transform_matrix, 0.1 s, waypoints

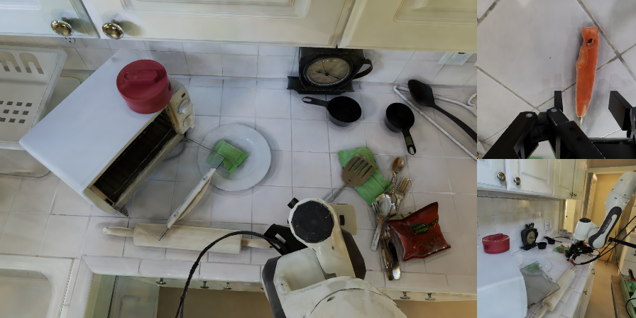R 455 -193 24, 21 -23 -95, 75 66 0, 52. Camera 261 16 887, 41 -3 -91, -8 -100 -1
matrix: -0.626 0.750 0.212 0.455 0.713 0.661 -0.233 -0.193 -0.315 0.005 -0.949 0.024; gripper: 0.052

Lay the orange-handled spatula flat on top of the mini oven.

matrix: -0.624 0.754 0.207 0.465 0.714 0.657 -0.240 -0.202 -0.317 -0.002 -0.948 0.011; gripper: 0.053
